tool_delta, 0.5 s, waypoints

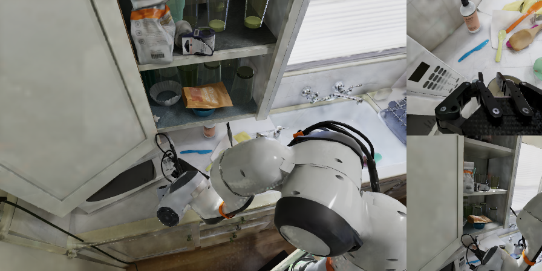R -57 889 414, 14 68 72, 84 30 -45, 33. Camera 1046, 0 82 57, 100 0 0

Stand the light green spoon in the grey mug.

R535554647454454507499
